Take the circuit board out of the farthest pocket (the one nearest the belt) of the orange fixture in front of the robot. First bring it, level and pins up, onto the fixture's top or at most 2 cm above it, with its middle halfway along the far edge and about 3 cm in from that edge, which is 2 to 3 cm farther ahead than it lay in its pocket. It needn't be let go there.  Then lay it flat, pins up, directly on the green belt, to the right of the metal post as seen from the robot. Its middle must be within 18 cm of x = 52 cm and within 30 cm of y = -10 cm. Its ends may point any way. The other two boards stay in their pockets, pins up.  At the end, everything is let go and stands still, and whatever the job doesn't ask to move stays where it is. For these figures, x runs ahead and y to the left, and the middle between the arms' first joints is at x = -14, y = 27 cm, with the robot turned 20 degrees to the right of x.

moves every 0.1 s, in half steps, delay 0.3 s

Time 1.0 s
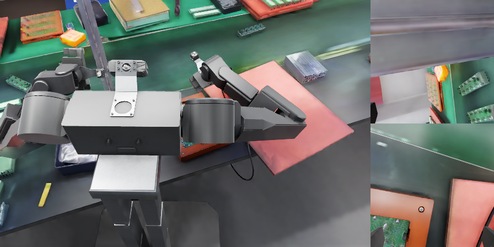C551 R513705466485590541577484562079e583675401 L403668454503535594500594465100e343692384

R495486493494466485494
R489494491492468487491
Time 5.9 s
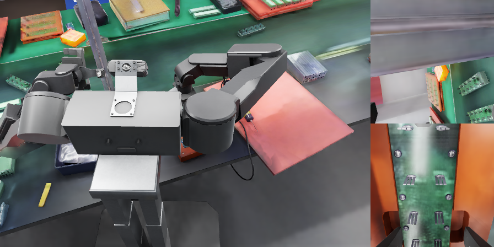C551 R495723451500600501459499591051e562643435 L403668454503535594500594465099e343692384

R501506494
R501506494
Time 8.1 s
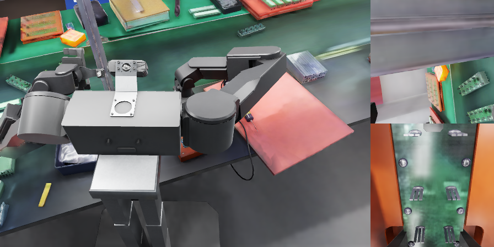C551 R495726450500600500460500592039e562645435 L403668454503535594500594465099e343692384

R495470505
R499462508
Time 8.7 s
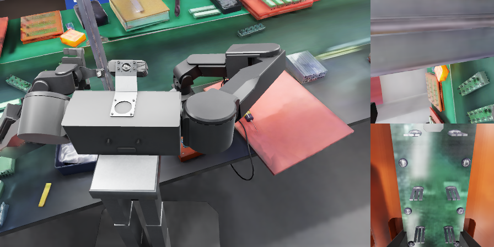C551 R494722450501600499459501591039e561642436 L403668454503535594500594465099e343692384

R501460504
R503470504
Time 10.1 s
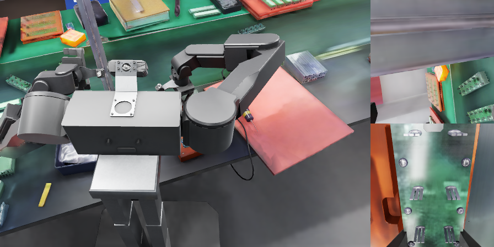C551 R492716454500600500458500591039e559636437 L403668454503535594500594465099e343692384

R503498508
R503498508
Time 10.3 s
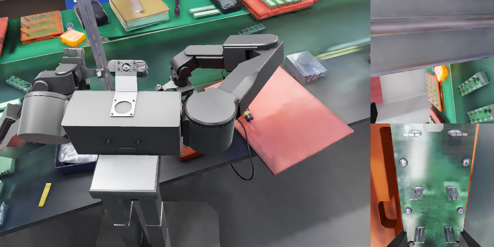C551 R491717454500600500458500591039e558637437 L403668454503535594500594465099e343692384

R503498508
R503498506
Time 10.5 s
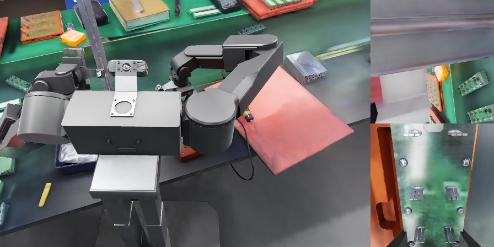C551 R491717454500600500458500591039e558637437 L403668454503535594500594465099e343692384

R503498504
hold
hold
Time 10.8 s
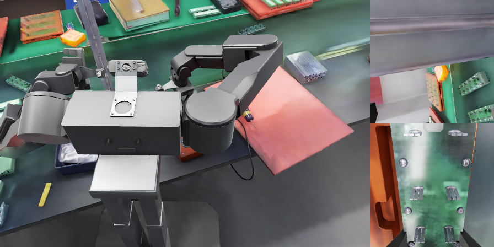C551 R491717454500600500459500591039e558637437 L403668454503535594500594465099e343692384

hold
R500488530
R496478557
R493478564
R486474571
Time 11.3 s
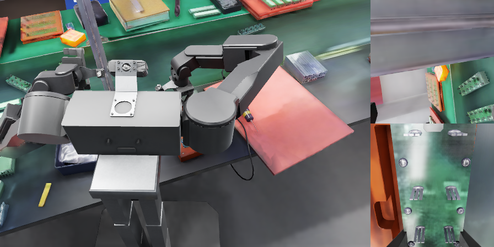C551 R492717455500600499457501590039e557637438 L403668454503535594500594465099e343692384

R486480573
R488482585
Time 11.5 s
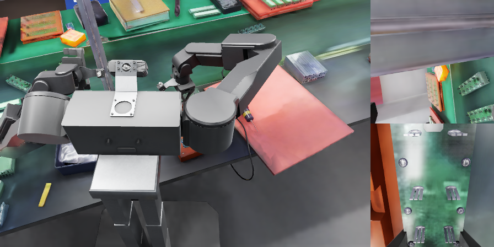C551 R493716461502600499458501591039e556636439 L403668454503535594500594465099e343692384

R488482590504504501490
R491484592504506501490
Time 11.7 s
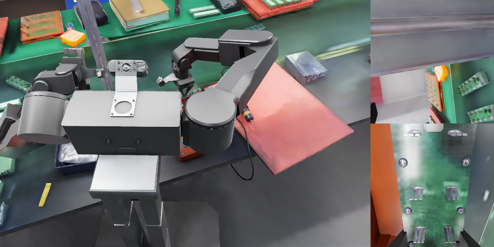C551 R492716466501600498457503590039e552635441 L403668454503535594500594465099e343692384

R488488590504506501490
R488492590504504501490
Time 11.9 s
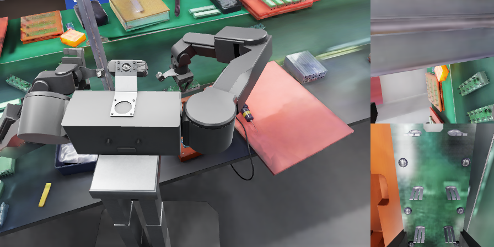C551 R491715474501600498457502590039e548635443 L403668454503535594500594465099e343692384

R488496585502506502490
R487498583502506502490
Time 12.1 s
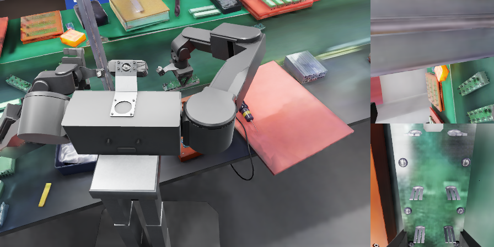C551 R491715480501600498457502590039e544635444 L403668454503535594500594465099e343692384

R488518572
R484530559499508506490
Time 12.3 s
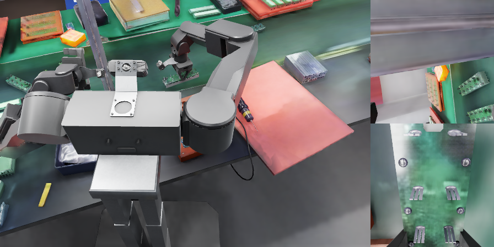C551 R490714491501600500457501590039e537635447 L403668454503535594500594465099e343692384

R483532541497508506490
R489528524
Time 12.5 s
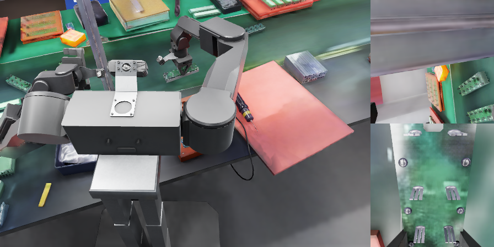C551 R491715497503600501456500590039e532637448 L403668454503535594500594465099e343692384

R494526513e458496504
R501526508e466496503
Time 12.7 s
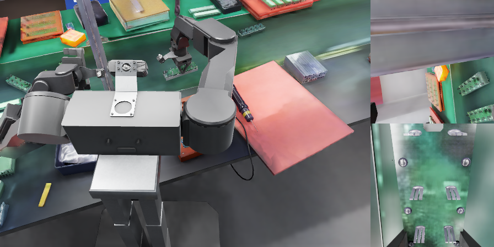C551 R489719503500600500458500591039e524640449 L403668454503535594500594465099e343692384

R507518509501498494490
R497502508
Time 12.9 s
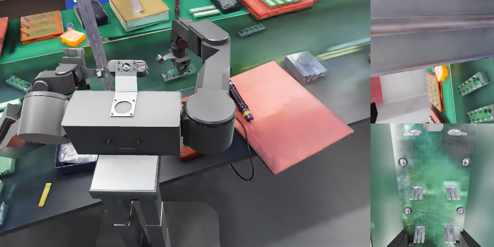C551 R488723503498600499460500591039e520641450 L403668454503535594500594465099e343692384

R493502507
R492506503
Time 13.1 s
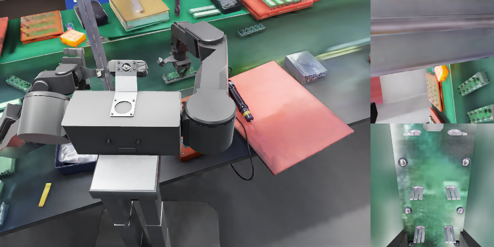C551 R489726504499600498459501591039e517641450 L403668454503535594500594465099e343692384

R494512503
R496514501
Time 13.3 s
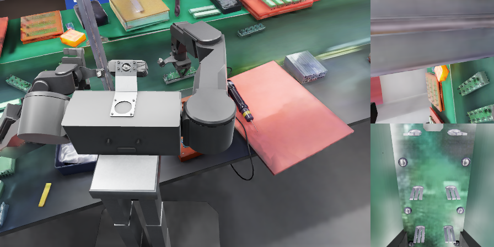C551 R489726504499600499459501591039e516641450 L403668454503535594500594465099e343692384

R496512501
R496510499
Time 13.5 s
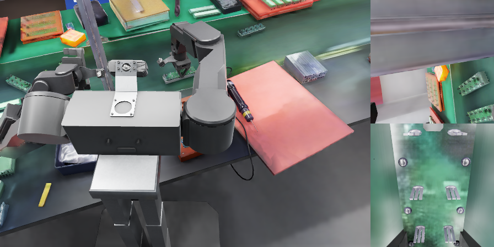C551 R489726505499600500459500591039e515641450 L403668454503535594500594465099e343692384

R494504499
R494502501
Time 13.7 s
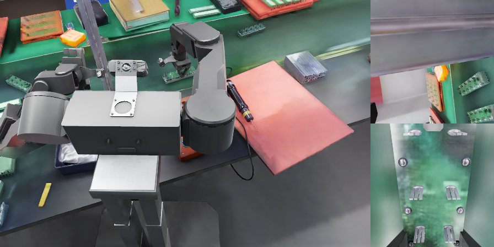C551 R489727505500600500459500591039e515641450 L403668454503535594500594465099e343692384

R494502501
R494502501
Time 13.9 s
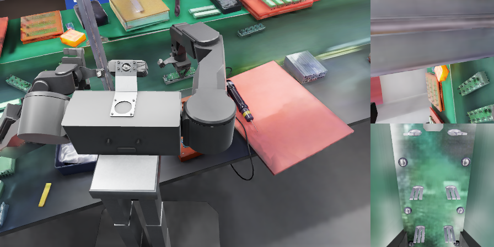C551 R489728505500600500459500591039e515642450 L403668454503535594500594465099e343692384

R494502501
R494500501
